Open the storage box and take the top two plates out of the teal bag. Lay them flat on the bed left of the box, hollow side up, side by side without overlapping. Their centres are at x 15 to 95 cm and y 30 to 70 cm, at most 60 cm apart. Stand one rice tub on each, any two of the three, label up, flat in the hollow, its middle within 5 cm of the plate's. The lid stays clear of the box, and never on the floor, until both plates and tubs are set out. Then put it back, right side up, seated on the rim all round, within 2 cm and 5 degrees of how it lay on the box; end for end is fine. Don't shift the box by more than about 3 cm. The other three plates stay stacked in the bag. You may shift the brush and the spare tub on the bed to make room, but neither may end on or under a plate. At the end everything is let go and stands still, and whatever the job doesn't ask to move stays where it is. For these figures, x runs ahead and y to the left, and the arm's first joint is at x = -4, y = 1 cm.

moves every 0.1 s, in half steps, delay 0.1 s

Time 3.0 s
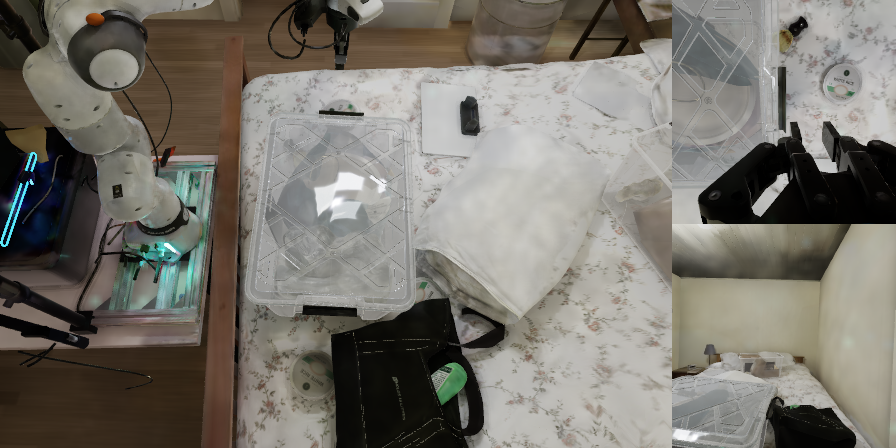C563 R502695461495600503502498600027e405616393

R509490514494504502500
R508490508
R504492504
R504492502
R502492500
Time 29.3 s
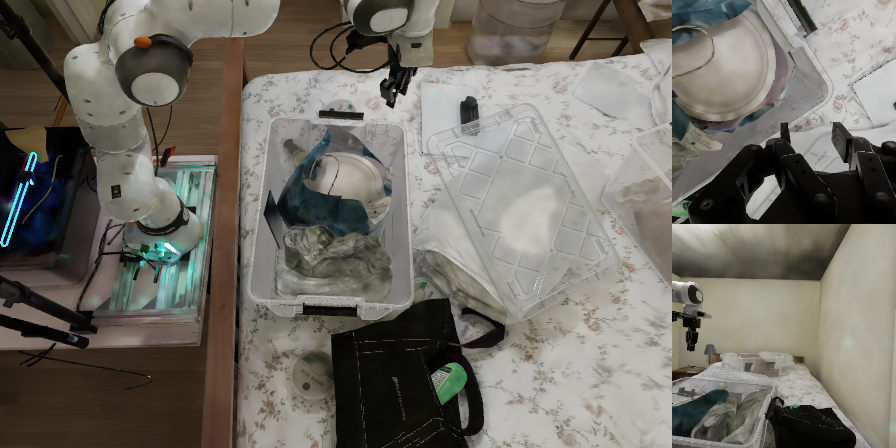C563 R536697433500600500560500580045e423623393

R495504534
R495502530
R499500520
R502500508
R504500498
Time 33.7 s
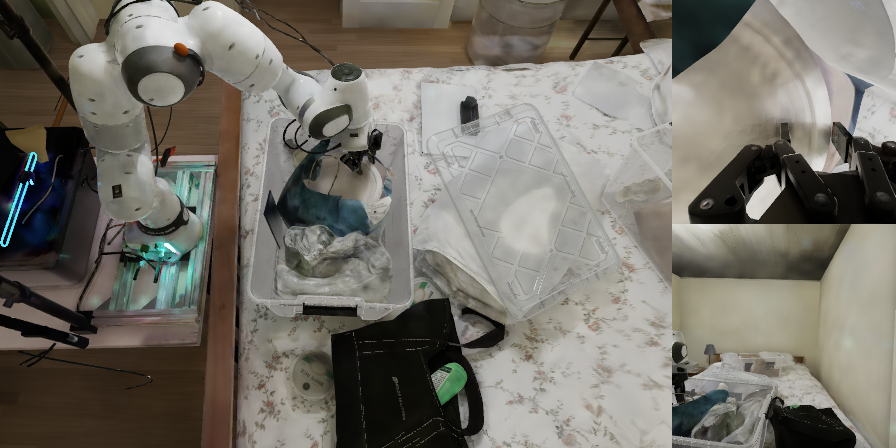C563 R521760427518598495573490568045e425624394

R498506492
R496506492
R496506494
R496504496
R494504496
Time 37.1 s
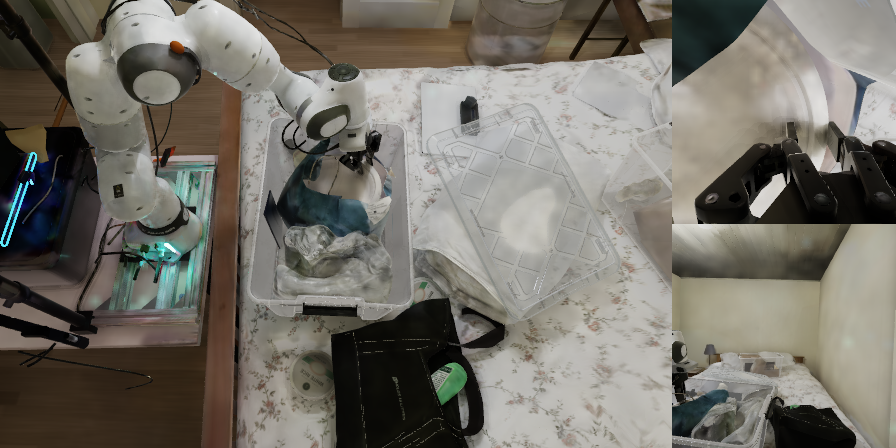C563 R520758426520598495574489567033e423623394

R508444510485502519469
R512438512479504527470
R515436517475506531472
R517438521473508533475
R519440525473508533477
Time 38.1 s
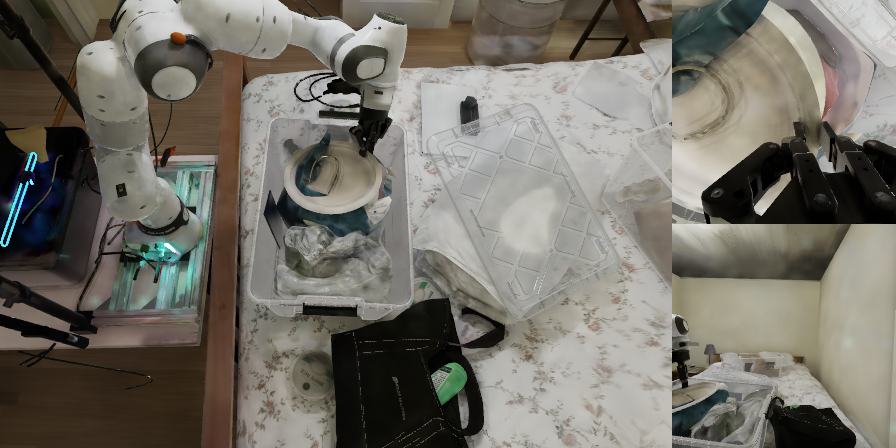C563 R519738423491594468575528560021e426626398

R511366528
R503378528506496504490
R499418528506496504490
R495452528506496504490
R495476526506496504490
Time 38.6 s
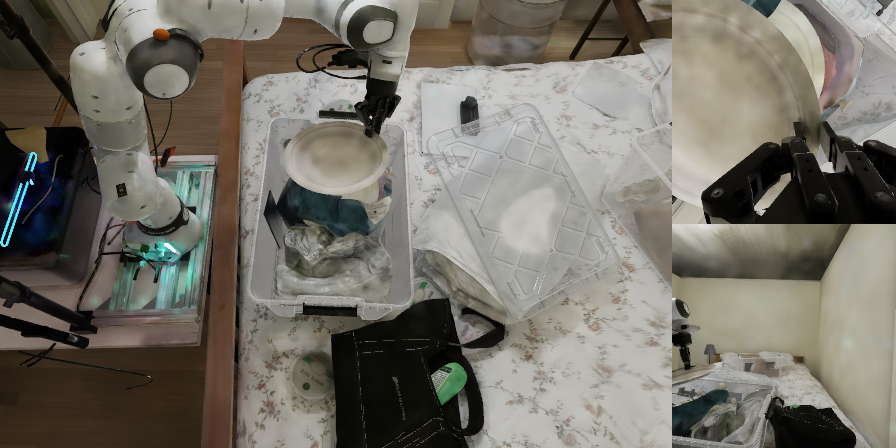C563 R522718423490593466577529557021e424624398

R495486526506494506490
R495488526506496506490
R497488526508496506490
R499488524506496504490
R503490516
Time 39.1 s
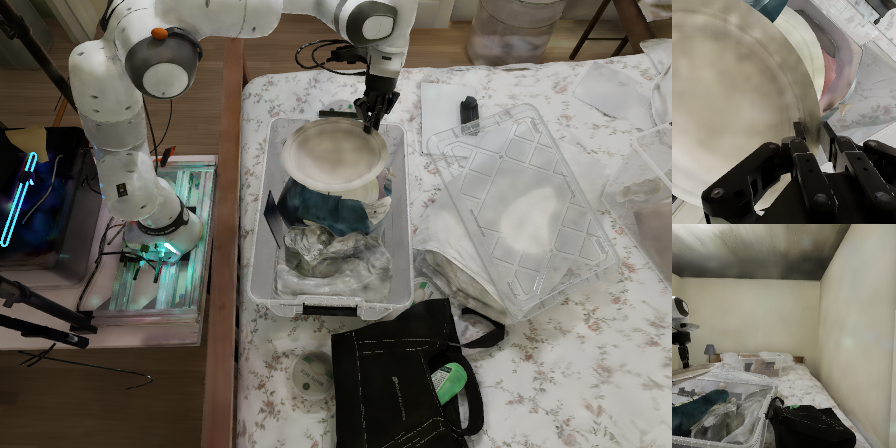C563 R521716425489594467576529558021e423624398

R504496508
R504502502
R504506500
R502504498
hold
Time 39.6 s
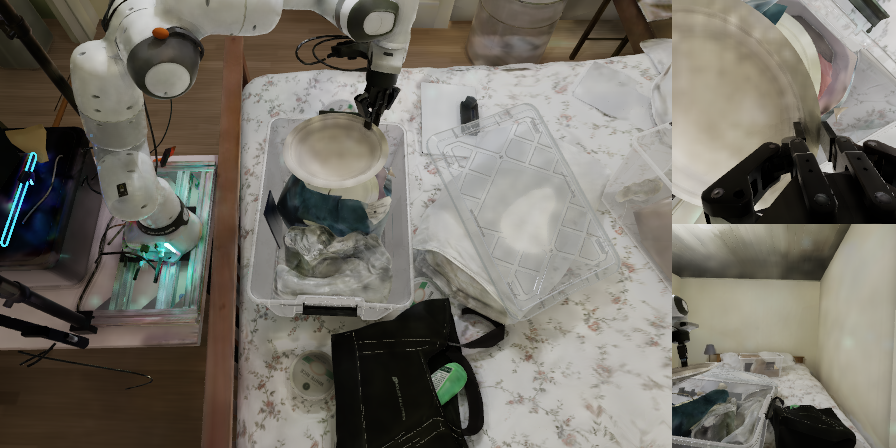C563 R521715427488594468575529560021e424624398

hold
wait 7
R497500518502486500490
R495500534502470502490
R494500554502456502490
R496500566502448500490
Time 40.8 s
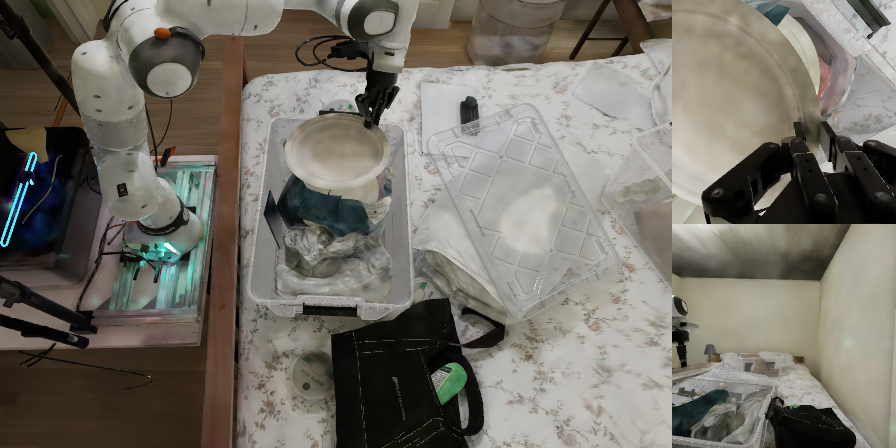C563 R521715429489594468570530565020e424624399

R500500568502444498490
R506500566502442498490
R506500562502442498490
R508502560500442496490
R508504560500442496490
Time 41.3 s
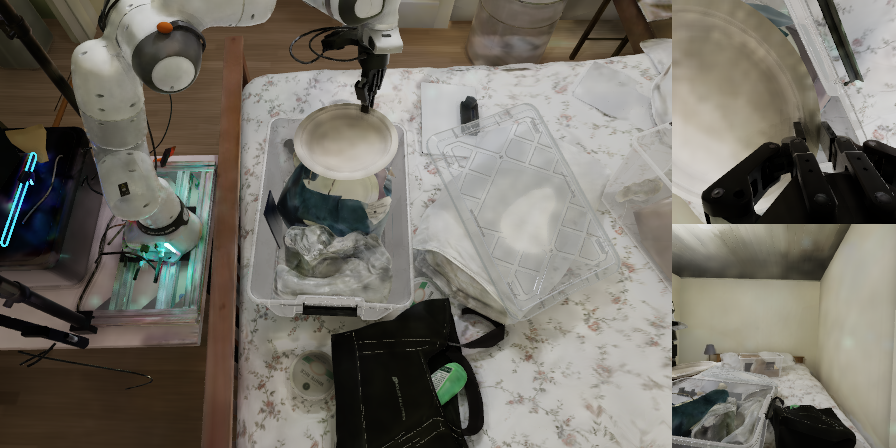C563 R519715442496595469543530585020e423624401

R506504562500442496490
R506506564502440498490
R506508564502440498490
R506510564502440498490
R506512564502440496490
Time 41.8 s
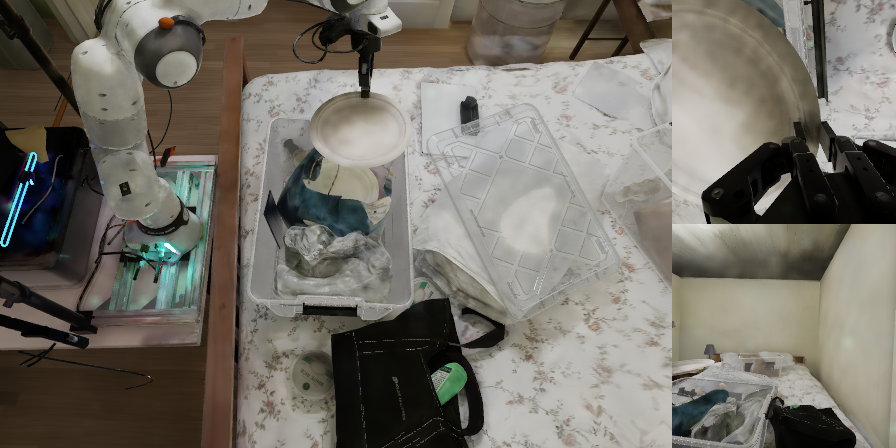C563 R518714454504596471511528595020e422624403

R506512568502440496490
R505514570502440496490
R505514572502442498490
R505514574502442498490
R505516576502442496490
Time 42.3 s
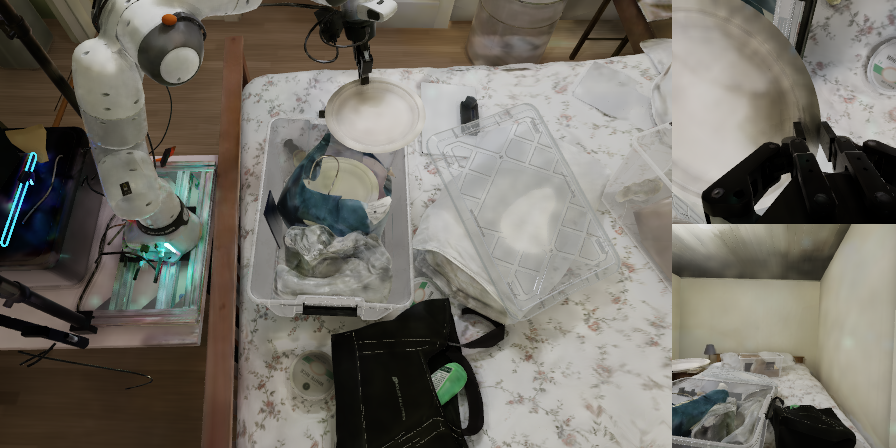C563 R517714466511597477476525594020e421625405

R507514580502440496490
R507516584502440496490
R509516588502440498490
R511516592504440498490
R513516597504442498490
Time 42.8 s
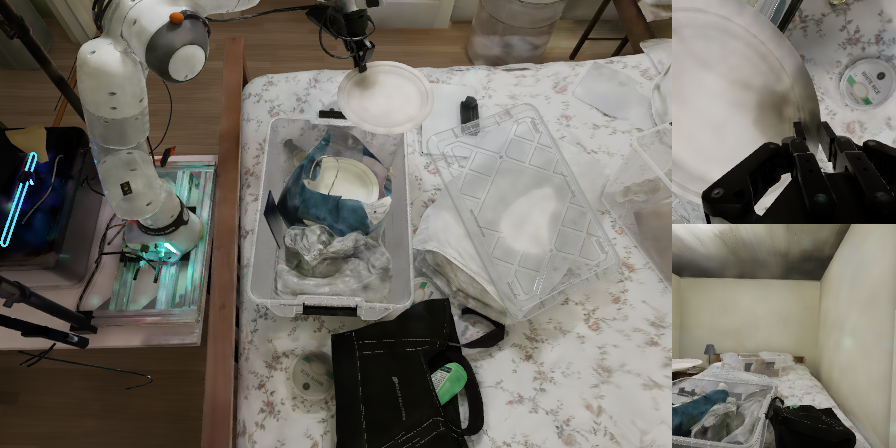C563 R516716478516597483447523582020e422626407

R512518601504442496490
R512520603504442496490
R510522606504442496490
R510524610504442498490
R510524612504442498490
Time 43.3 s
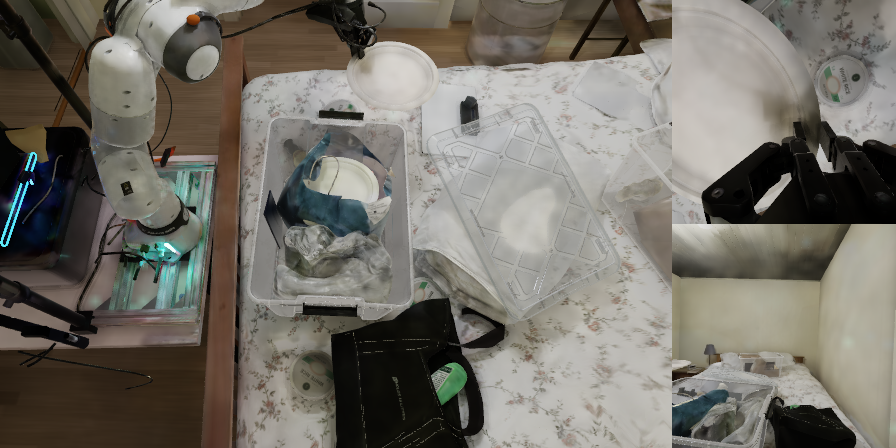C563 R514718495518598492420520556020e426630411

R510526614506442498490
R512526615506442498490
R512528615506444498490
R512534615506446498490
R512540613506448498490
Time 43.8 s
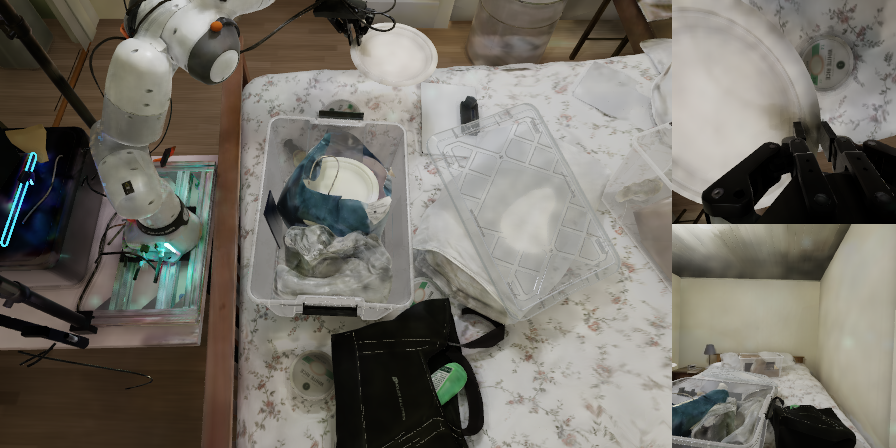C563 R512722510517599499406517528020e431636416

R512558603506454496490
R513572595506458496490
R513578585508464496490
R514586569508474496490
R514592553506482496490
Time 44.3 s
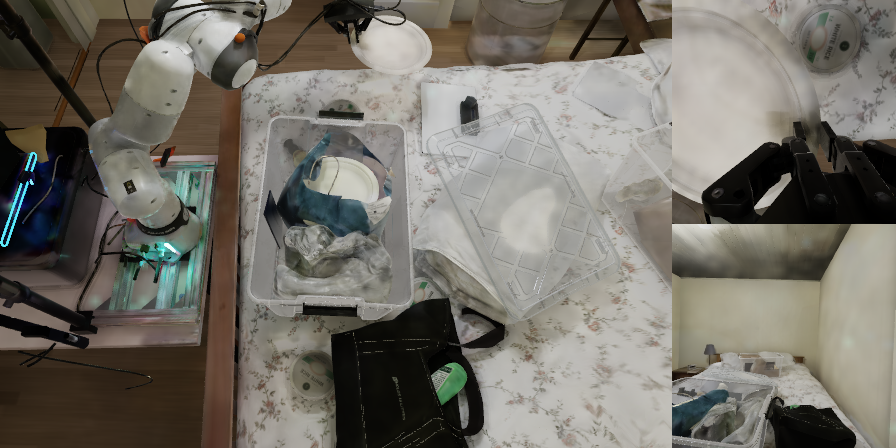C563 R511734526514599505401514500020e437647424

R512592542506486494490
R511594534506490494490
R511594528504494492490
R511592524504494492490
R509594522504496492490
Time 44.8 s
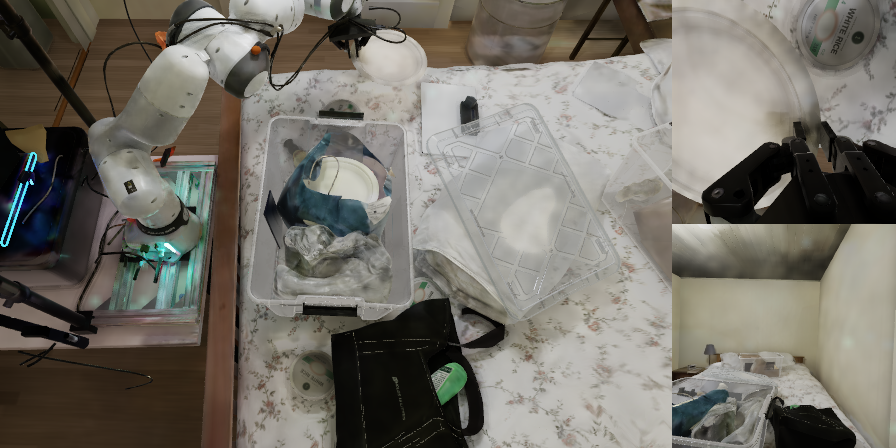C563 R512750529512599507401513495020e441655427

R509596522504498492490
R507596520504498492490
R507596522504500492490
R507596522504500492490
R509594524506502492490
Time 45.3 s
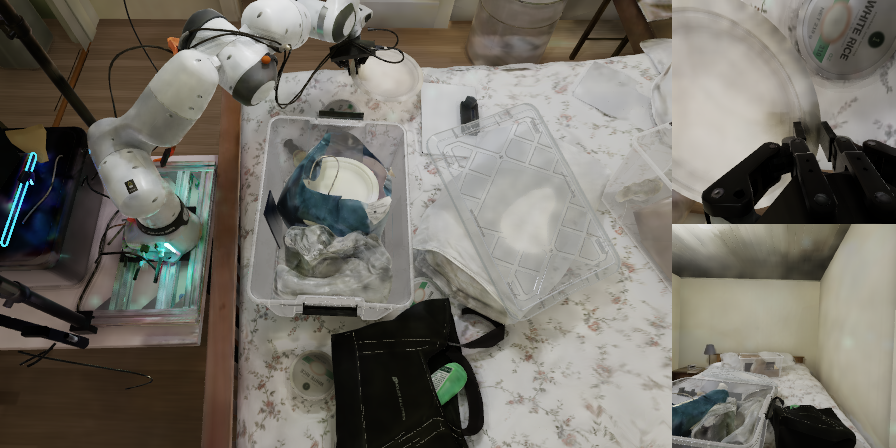C563 R512769529512599507401512492020e444664430

R509588524506502490490
R509576524506502490490
R509564524506502492490
R507550526504502492490
R509540526504502492490
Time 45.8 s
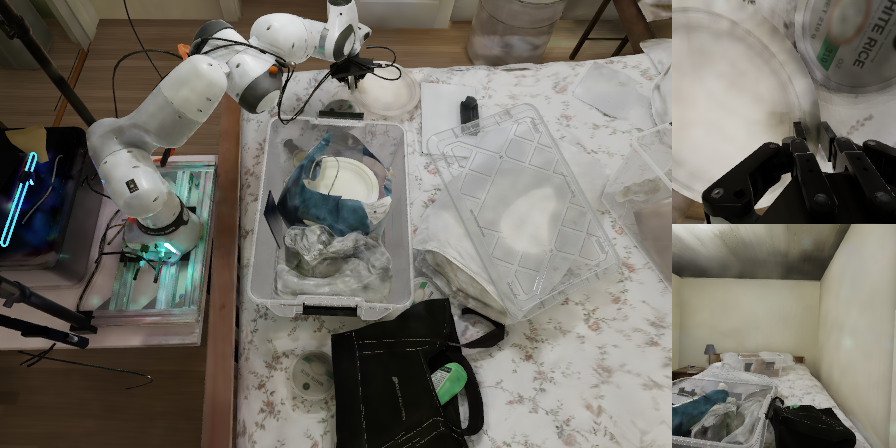C563 R512785528512599507401512492020e445672432

R509524526504502490490
R507522524506502490490
R505524522506502492490
R505528520506502492490
R503530518504502494490
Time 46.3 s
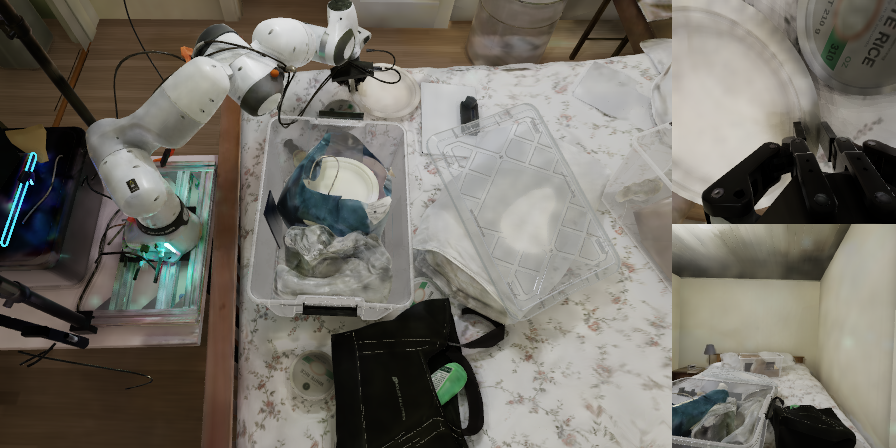C563 R512788529513599507401513492020e446675433

R503534518504502494490
R503534518504502494490
R503532516504502494490
R501528516504502494490
R501522516504502494490
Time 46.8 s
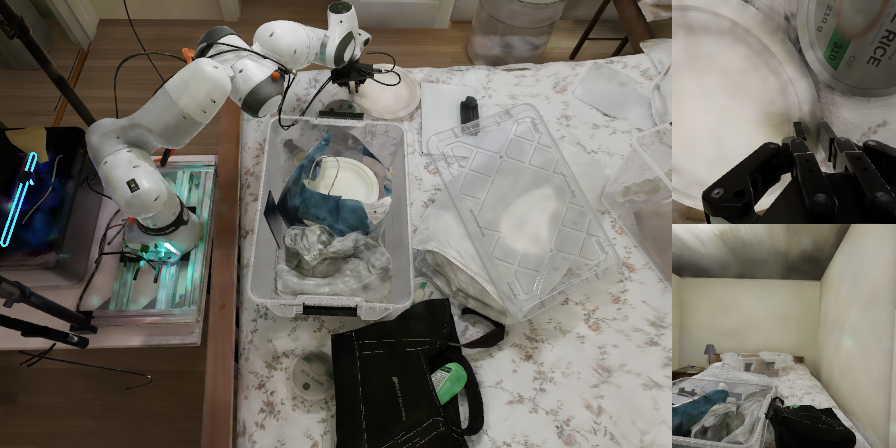C563 R513790530513599507401513492020e446677434

R501522516504502494490
R501522516504502494490
R501522516504502494490
R501522514504500494490
R500520512
R498520510
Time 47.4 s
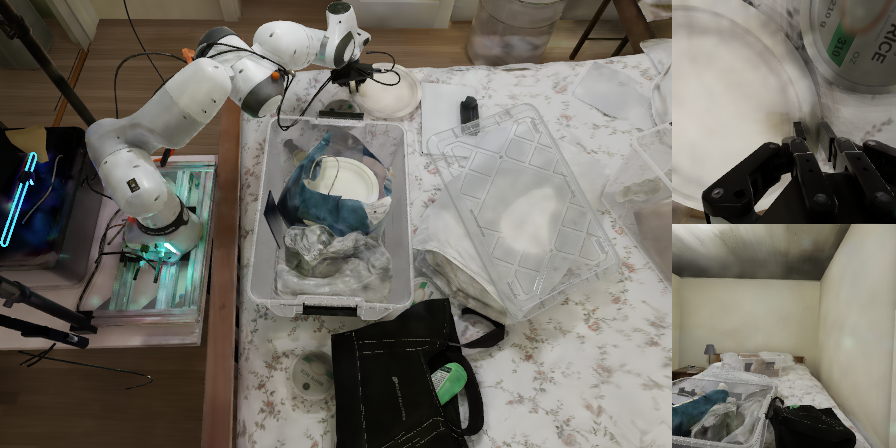C563 R513790531514599508401515493020e446677434

R498520508
R496520508
R496520508
R496520508
R496520508
R496520508
R496520508
R496520508
R496520508502500498517
R496520508502500498517
R496520508502500498517
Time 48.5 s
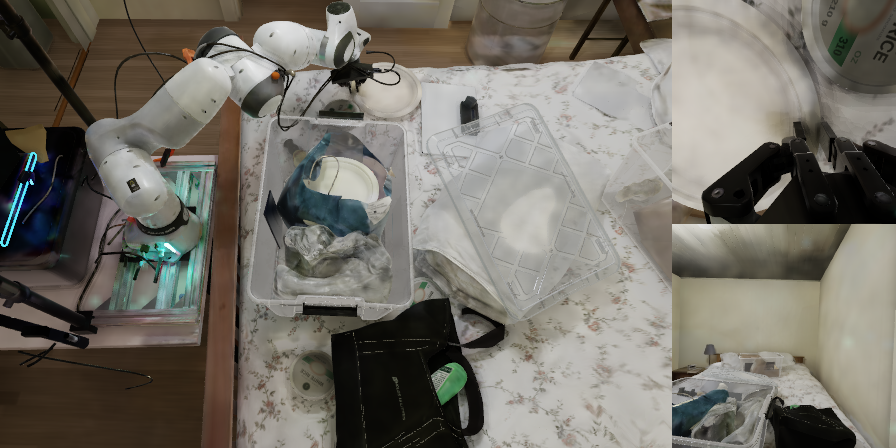C563 R513791531515599508401515493024e446678434

R498514508502502498509
R500502508
R498498504
R498498502
hold
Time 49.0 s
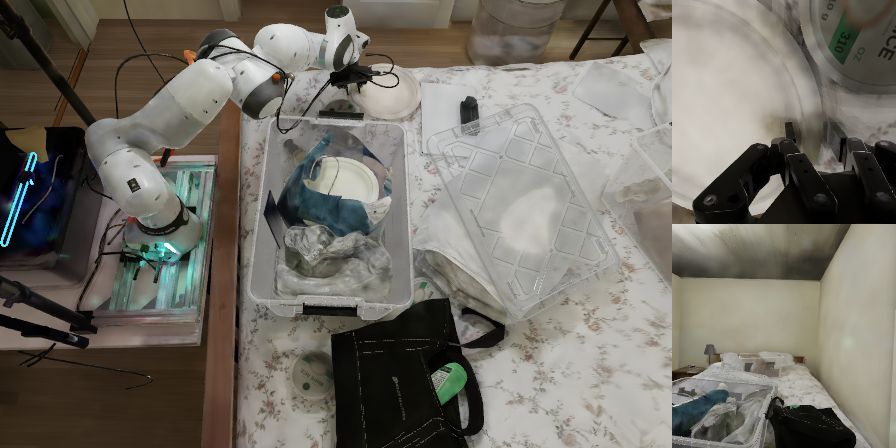C563 R513793531515598509402516493037e446679435

hold
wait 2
R496484500
R496468498
R494444496
R492418492
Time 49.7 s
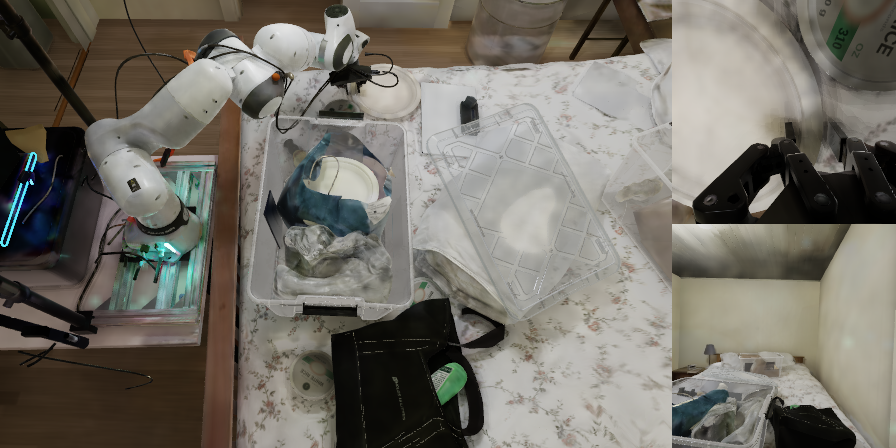C563 R513793532516598509402516494037e445678435

R485400483500498498500
R477392471498498496500
R456404446496496488506
R443420428497496478506
R429442407497494468505
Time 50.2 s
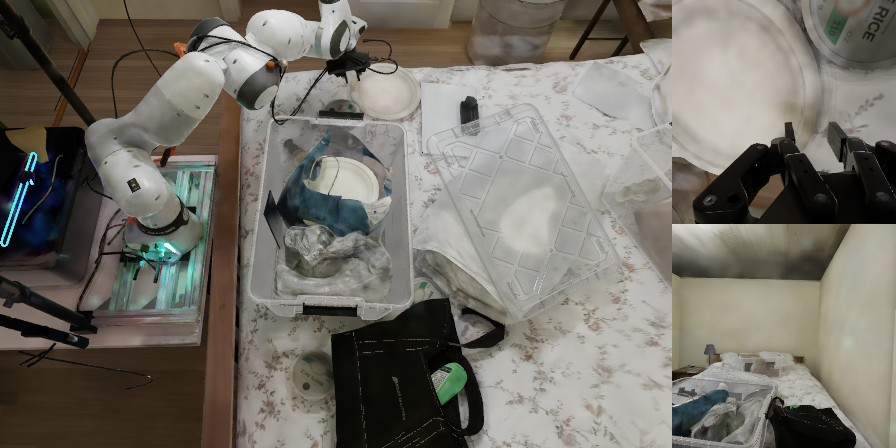C563 R512781534519597511402520493037e444671434

R422454391497494462500
R416458383497494460500
R414456381497496460500
R416452383499496462500
R418448387499496462500
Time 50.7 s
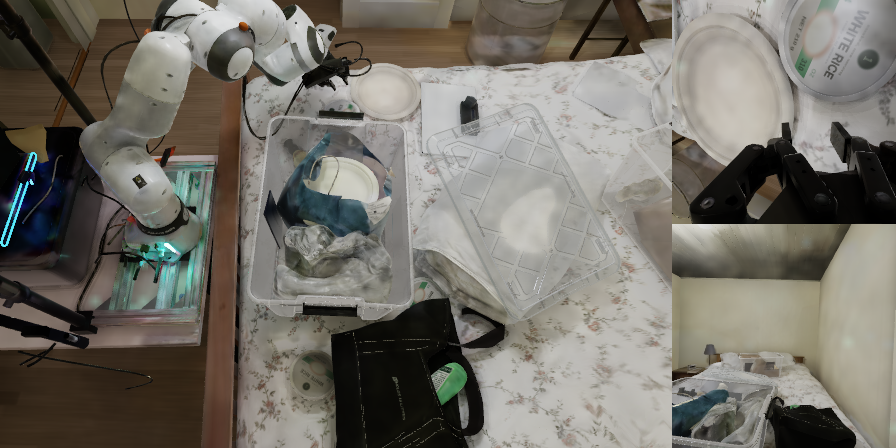C563 R500778522545588514412547487042e431650433

R422448393501498460500
R430448401503498462500
R447454422503500472500
R460454431501502474500
R474456439501502474500
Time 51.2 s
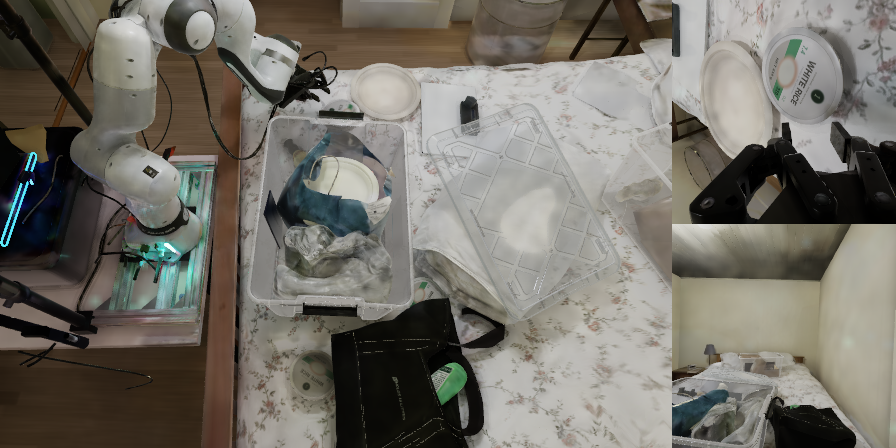C563 R488775510561577518424563484042e416639434

R478458443501502474500
R482458449501502476500
R486460455501502480500
R491460462501502482500
R493460464501502482500
